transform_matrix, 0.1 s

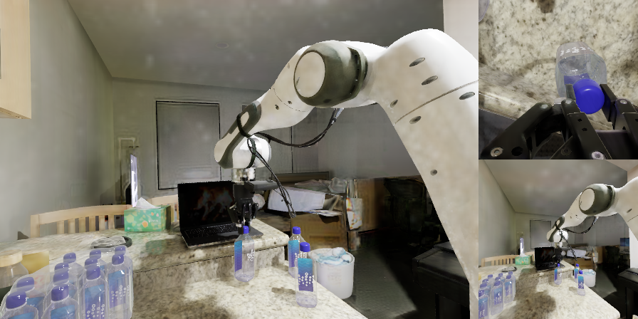R 628 -180 194, -1 2 -100, 0 100 2, 31. Camera 41 409 439, 71 -70 1, -70 -71 -3
matrix: -1.000 -0.003 -0.007 0.628 -0.003 1.000 0.023 -0.180 0.007 0.023 -1.000 0.194; gripper: 0.031

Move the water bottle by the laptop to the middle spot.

matrix: -1.000 -0.019 -0.006 0.588 -0.019 1.000 0.008 -0.208 0.006 0.008 -1.000 0.205; gripper: 0.000
